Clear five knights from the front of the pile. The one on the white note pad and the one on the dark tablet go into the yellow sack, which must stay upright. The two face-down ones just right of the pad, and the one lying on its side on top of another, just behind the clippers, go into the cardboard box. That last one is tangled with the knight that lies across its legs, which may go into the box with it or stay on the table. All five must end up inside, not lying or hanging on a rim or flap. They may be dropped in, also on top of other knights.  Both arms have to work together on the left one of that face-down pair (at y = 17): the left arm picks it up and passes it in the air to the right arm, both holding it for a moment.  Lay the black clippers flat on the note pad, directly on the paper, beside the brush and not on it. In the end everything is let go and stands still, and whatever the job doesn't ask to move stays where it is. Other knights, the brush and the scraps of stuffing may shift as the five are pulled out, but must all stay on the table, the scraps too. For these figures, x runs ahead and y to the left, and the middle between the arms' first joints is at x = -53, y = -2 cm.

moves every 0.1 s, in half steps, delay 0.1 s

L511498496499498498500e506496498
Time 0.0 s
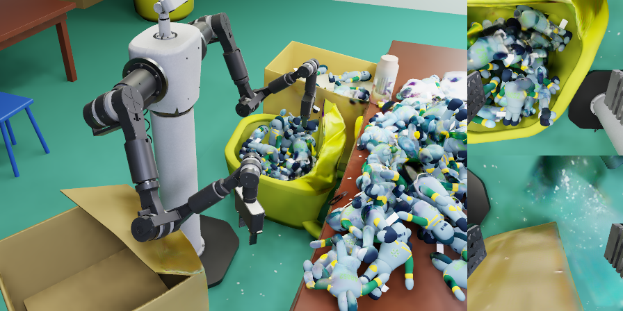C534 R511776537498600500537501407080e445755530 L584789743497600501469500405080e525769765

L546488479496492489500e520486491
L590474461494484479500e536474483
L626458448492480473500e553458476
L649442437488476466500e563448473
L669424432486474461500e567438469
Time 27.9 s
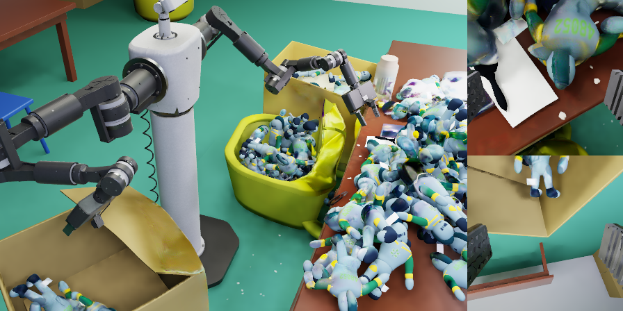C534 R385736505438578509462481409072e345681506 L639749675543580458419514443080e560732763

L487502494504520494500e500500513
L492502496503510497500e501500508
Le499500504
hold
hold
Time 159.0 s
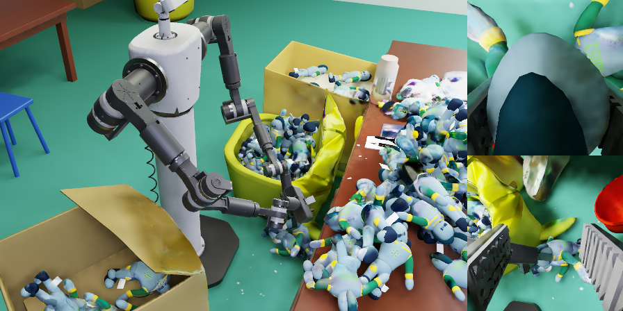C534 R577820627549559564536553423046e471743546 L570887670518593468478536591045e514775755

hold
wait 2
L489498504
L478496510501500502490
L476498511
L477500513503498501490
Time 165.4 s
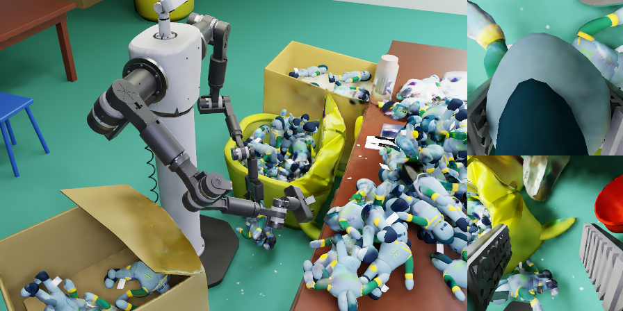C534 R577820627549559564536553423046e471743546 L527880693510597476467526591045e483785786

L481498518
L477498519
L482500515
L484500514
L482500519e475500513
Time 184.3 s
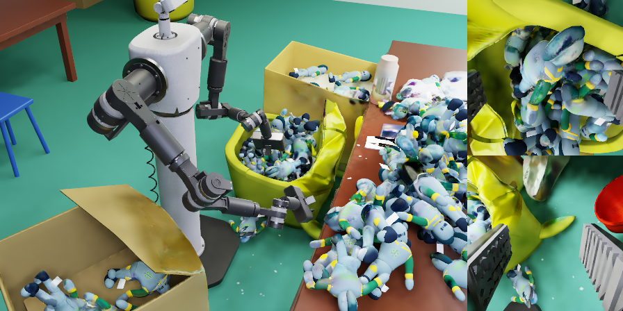C534 R577820627549559564536553423046e471743546 L547823722524593529406514532080e483786766

L484512478492498503500
L485512478492500503500e501500504
L484512478492500503500e505500509
L489512481494498500500
L486512480494498500500
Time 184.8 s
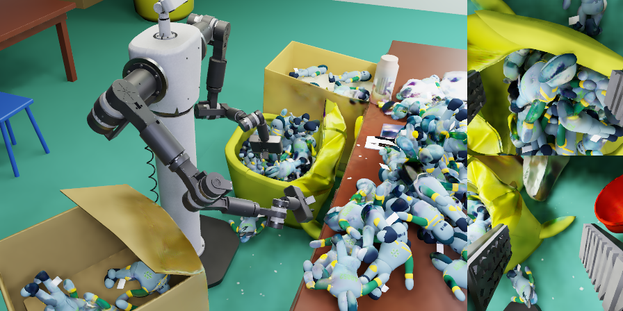C534 R577820627549559564536553423046e471743546 L543826716522595522406515530080e481786766

L487510481492500503500
L485514482492500503500
L486518484494498502500e502500510
L484518485494498502500e505500513
L486518486494500502500
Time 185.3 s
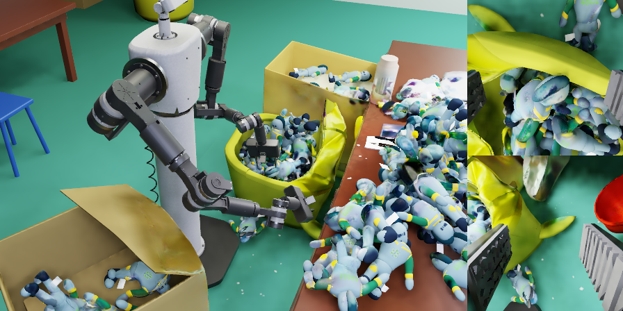C534 R577820627549559564536553423046e471743546 L539830711520597516405515528080e479786766

L484518487494500502500
L484520485494498502500
L484520487494498502500
L484518487494498502500e503500514
L486520492e506500517
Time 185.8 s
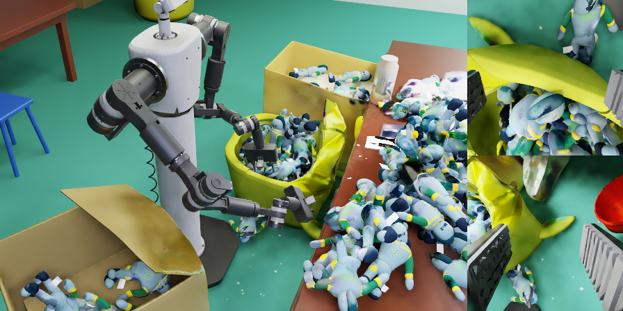C534 R577820627549559564536553423046e471743546 L535835706518598510404515525080e477786768

L490524497496500501500
L488526496
L484526497496500501500
L485524495496500501500
L486526497496498501500
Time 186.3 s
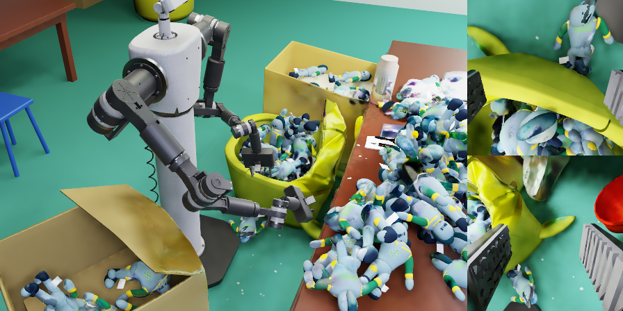C534 R577820627549559564536553423046e471743546 L532841704517598506404515525080e475787771

L488526496496498501500e502500516
L487524498497498503500e504500516
L490524502
L491526503
L489528504498500501500
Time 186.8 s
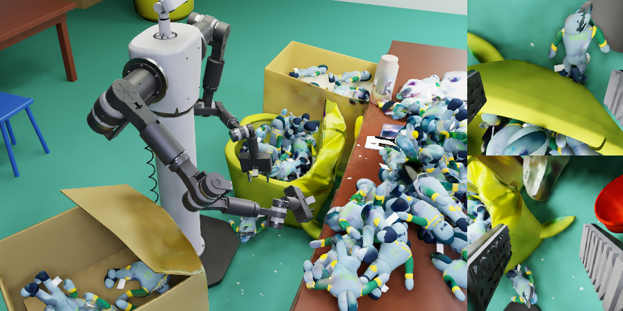C534 R577820627549559564536553423046e471743546 L529847703516599504404514523080e474787773

L491528503
L489528506499498503500
L489528506
L489528506498498501500
L491526505
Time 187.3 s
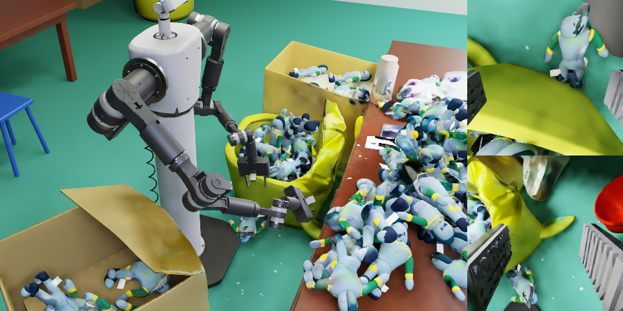C534 R577820627549559564536553423046e471743546 L527854704515599502403514522080e472787776

L491526505e504500516
L491526505498500501500e504500516
L492528507
L493528509
L493528509499498503500
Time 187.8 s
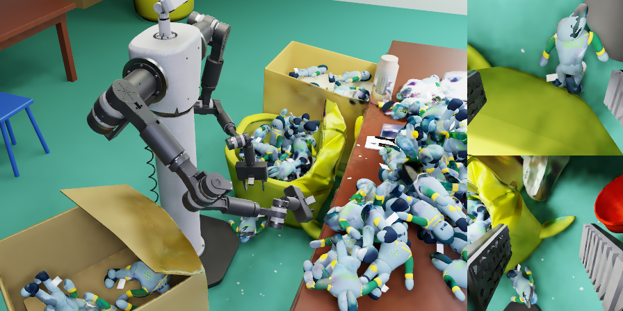C534 R577820627549559564536553423046e471743546 L525861705515599500403514522080e471787779

L490528508
L490528508
L492526507
L492526507
L492526507498500501500
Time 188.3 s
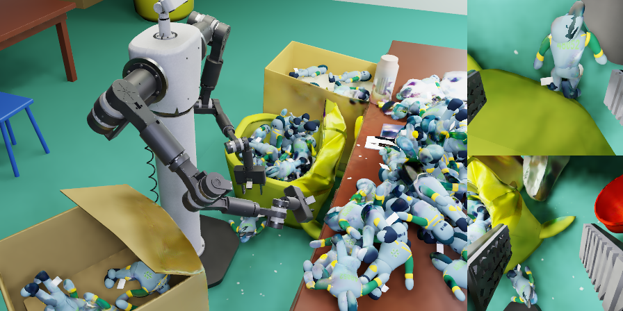C534 R577820627549559564536553423046e471743546 L523868706513599500403513521080e470787780

L492528507
L490528508501498502500
L490528508
L492528507498498501500
L492526507e504500511
